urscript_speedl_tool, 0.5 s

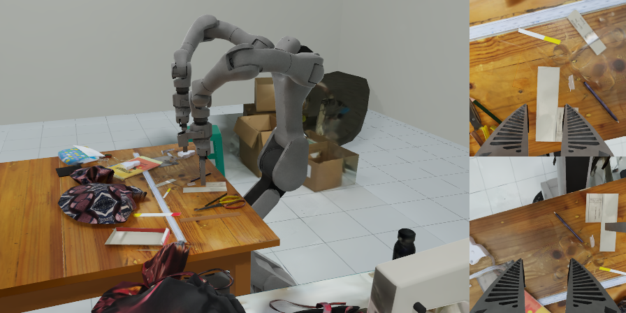R -219 674 1984, 1 100 -1, 8 -1 -100, 85. L -132 750 1791, 1 100 1, -12 -1 99, 66. Camera 803, 0 34 94, 100 0 0

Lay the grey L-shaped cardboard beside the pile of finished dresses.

speedl(in_tool([-0.009, -0.024, -0.006, 0.00, 0.00, 0.00]), a=5) # right
rq_move(73) # right
speedl(in_tool([0.005, 0.008, 0.018, 0.01, -0.01, 0.01]), a=5) # left
rq_move(110) # left
